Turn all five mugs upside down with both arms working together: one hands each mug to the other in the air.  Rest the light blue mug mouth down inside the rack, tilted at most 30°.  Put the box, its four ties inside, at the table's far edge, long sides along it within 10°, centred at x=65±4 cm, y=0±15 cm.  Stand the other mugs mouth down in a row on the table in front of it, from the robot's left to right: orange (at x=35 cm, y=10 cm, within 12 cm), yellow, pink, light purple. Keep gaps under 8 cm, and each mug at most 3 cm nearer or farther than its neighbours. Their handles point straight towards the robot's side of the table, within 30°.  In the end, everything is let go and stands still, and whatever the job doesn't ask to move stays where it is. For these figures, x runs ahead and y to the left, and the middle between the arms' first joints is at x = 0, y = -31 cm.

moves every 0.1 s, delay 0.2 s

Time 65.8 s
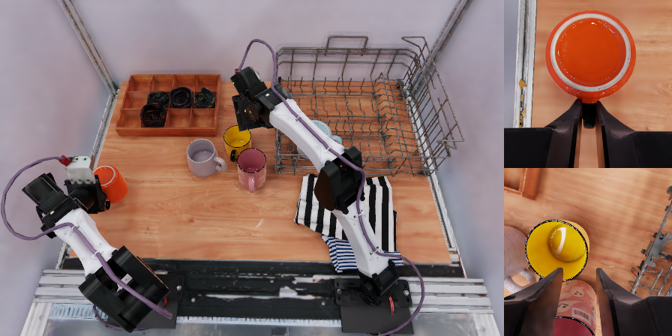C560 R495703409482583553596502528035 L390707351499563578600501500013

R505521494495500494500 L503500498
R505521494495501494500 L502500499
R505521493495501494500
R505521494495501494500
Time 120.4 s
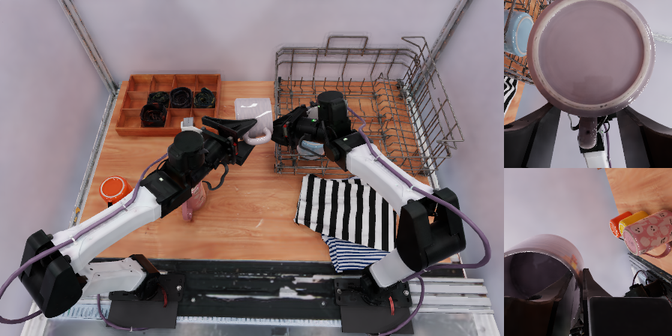C560 R505674382417535542519590462007 L498662369556515582496402520053

L499498498501499499460
L498498499501498499460
R499498499 L497499500500498500470
R499498499 L496498501500497498485
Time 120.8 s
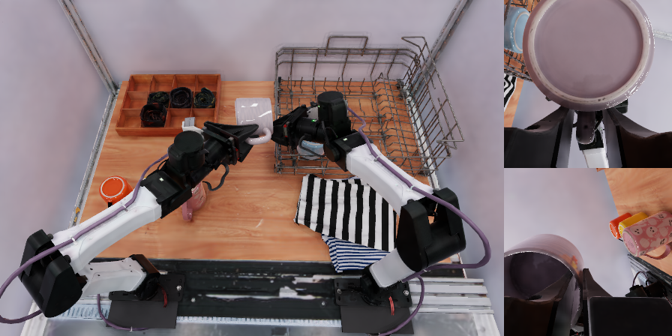C560 R505674382417536543518590461008 L499662369558514581497402520016

R499498499 L496498501500497498486
R499498499 L496498501500497498486
R500498500 L496498501499497498490
R500498500 L496498501499498498490
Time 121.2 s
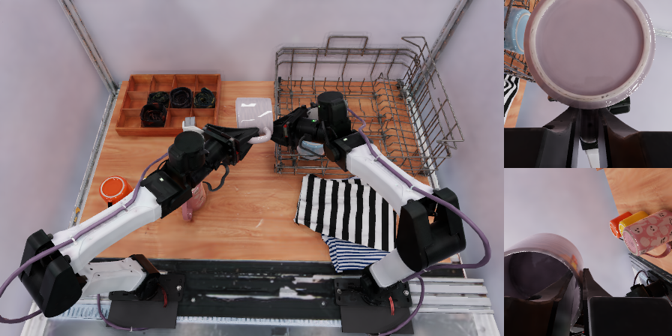C560 R505674382417536543518590460007 L499662369557514581498402519016

R500498500 L496498501
L497498501
L498499500
L498499500
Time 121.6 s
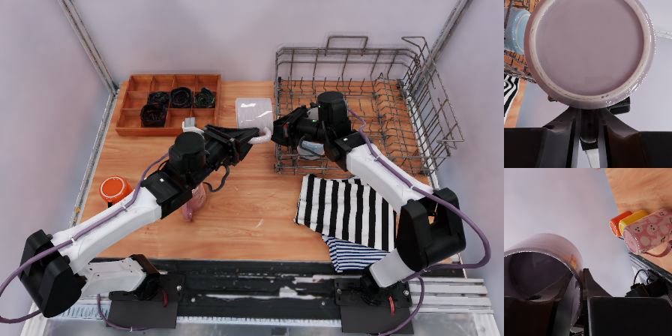C560 R505674382417536542519590460007 L499662368557514581498402519016

L498499500
L498499501
L499499501
hold
L499499501
L499499501
L499498501
L499498501
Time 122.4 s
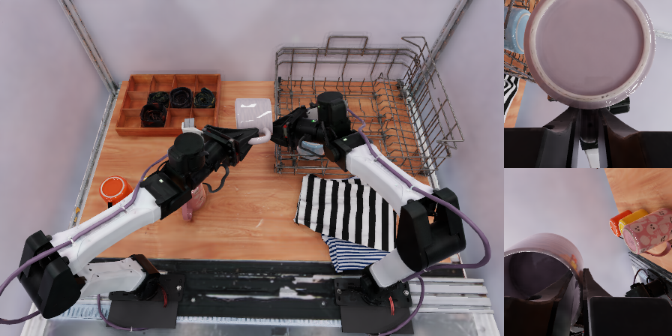C560 R505674382416536542519590460008 L499662368557514581497402519016

hold
R500498501502500500528
R500499501502500500528
R500500501500500500524
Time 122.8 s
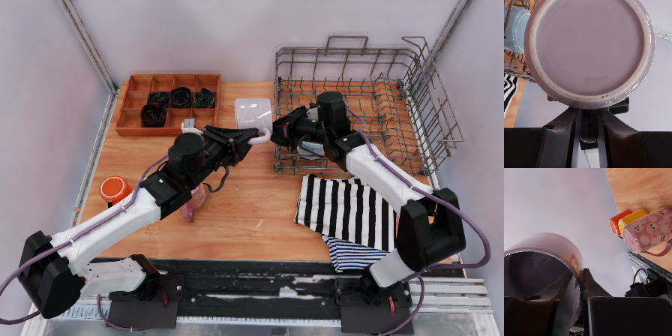C560 R505674382416535542519591462010 L499662368556515581495402521016

R501511501493502499500 L506496496506504504490
R501516502490502499500 L508497493507505506490
R500516502490502499500 L508497493507505506490
R500515502490502499500 L507497495506505505490
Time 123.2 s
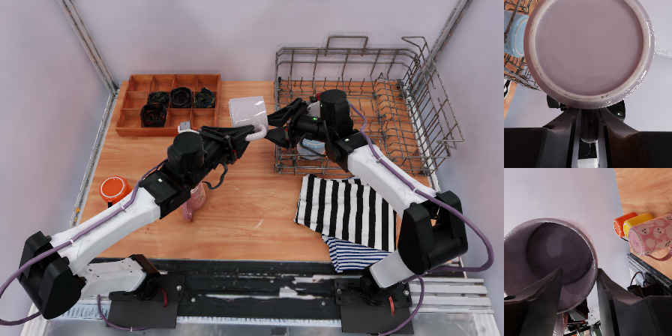C560 R505669382415530543518594471035 L496662370552516584490404525016

R500515502491502499500 L506497495506505504490
R500514502492502499500 L506497495505504503490
R505511501494502498500 L505496497504503501490
R509507500496501498500 L503496498
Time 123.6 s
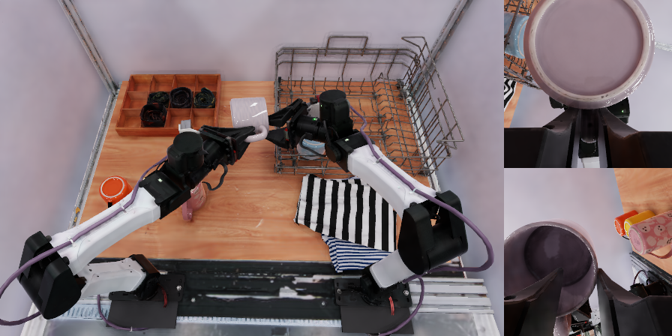C560 R505670382415532543517592466035 L497662369554516583495403522016

R520500496 L497496500
R530493494 L491497500
R540488489504500497518 L483500499500499500490
R545485481508499495518 L475501497500499501490
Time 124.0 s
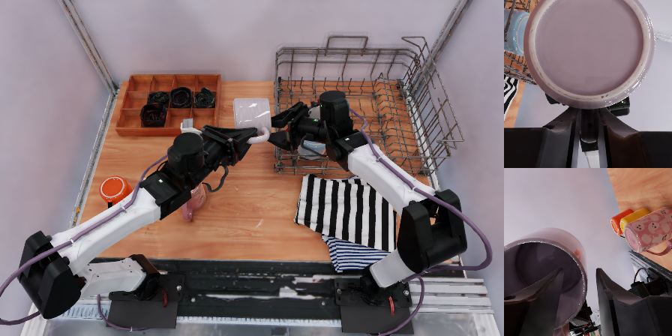C560 R510672383417536543518590460037 L498663368557515581497402520016

R533488480508498495513 L476498499
R526500478511498490519 L484507497499498508490
R520513478512498486518 L496519495497499515490
R520521478515498481528 L501532493496499522490
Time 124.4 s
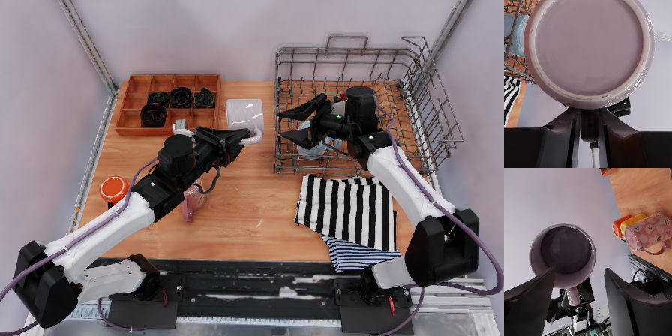C560 R520665380419534548519592467058 L493661368556512582497401517016

R523519481518500479516 L502536491496499526490
R523517484520501477511 L500534491498499528490
R523518485521501476500 L497532494499498529490
R522519486520501475500 L494530496499497529490
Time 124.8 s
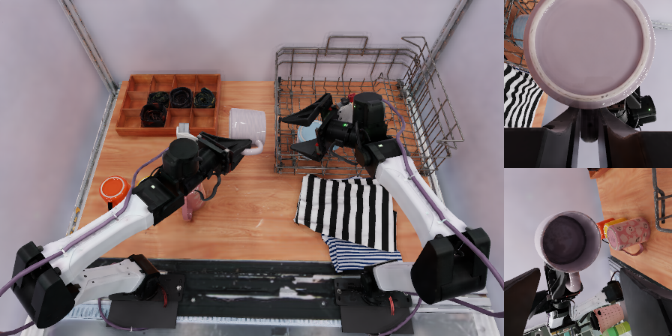C560 R525667374424539552535592483085 L495672363555527579521404518016

R521520486520500475500 L493529496500497529490
R520519486520500475500 L490529495500497530490
R520519486519500475500 L488530495500498530490
R518518485519499474500 L485530495500498531490
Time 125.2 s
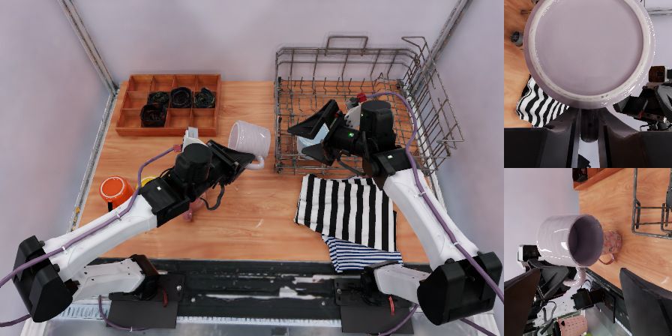C560 R529669370431542559550586498085 L495679360550538578542411516016

R518516485519499474500 L483529496500498531490
R519516486519499474500 L481529495500498531490
R521516487519499474500 L479528495500498532490
R522516488518499473500 L477528495501498532490
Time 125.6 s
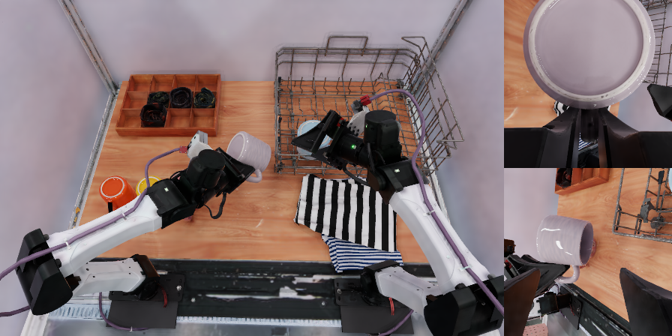C560 R533669365438543565566574515085 L494687356542549576564424513016

R522515488518499473500 L474527495501498533490
R523515488518499473500 L472525495501498533490
R524515488517500473500 L470524495501498533490
R526514489517500472500 L468521496502499533490
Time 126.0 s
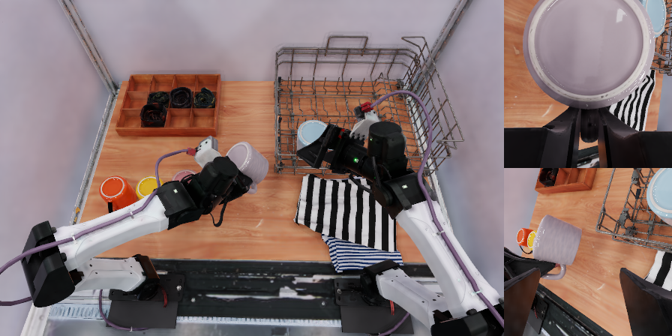C560 R537669361445542572579555528085 L491694353533558575582443508016

R527513490517500472500 L467521496502499534490
R528514491516501472500 L465519496503500535490
R529514491515501471500 L464517496503500535490
R528514492514502473500 L463516496504500536490
